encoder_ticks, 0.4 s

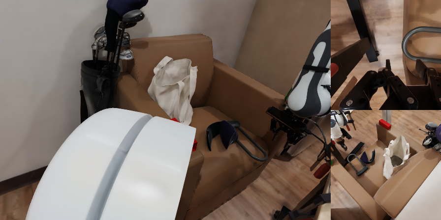R joints -19 44 2 -151 17 190 71, 291 -122 -83, -9 1 -100, 96 -27 -9, 50. Camera 279 680 482, 53 -60 -60, -70 -71 9
1827,2545,2072,329,2244,4212,2854,50

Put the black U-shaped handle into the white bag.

1767,2687,2089,416,2220,4267,2845,49
